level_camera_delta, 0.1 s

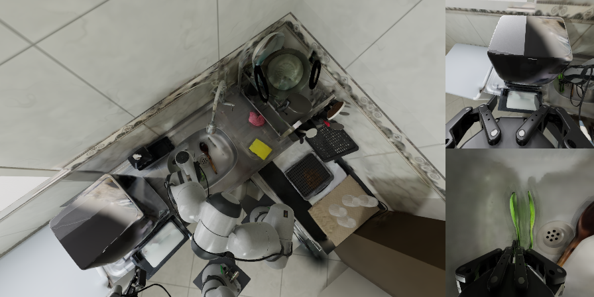R -191 1268 53, 1 99 -16, 71 10 70, 4. L -346 772 -354, -40 86 31, 65 3 76, 90. Camera 1315, 0 99 16, 100 0 0

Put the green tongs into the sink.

R501498498500500500518
